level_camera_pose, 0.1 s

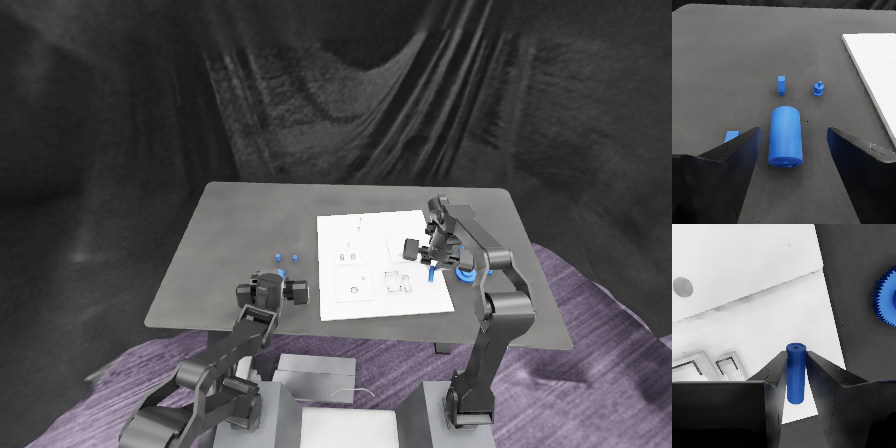R 268 778 449, 2 100 3, 97 -1 -26, 12. L -185 776 407, -6 55 84, 100 1 6, 50. Camera 844, -2 78 62, 100 2 0
R567694362502600503597499474012 L454694352494555584600501506050

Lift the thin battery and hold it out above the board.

R564694364502600503596499473007 L454694352494555584600501506051
